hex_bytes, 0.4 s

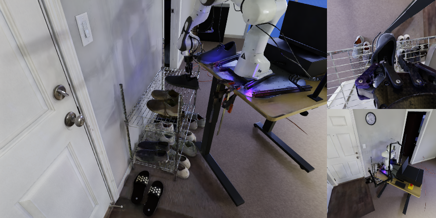R 226 783 1456, 13 96 -24, -42 -16 -89, 37. Camera 570, 0 62 78, 100 0 0

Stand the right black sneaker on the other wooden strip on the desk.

8008018008027F57FF95A
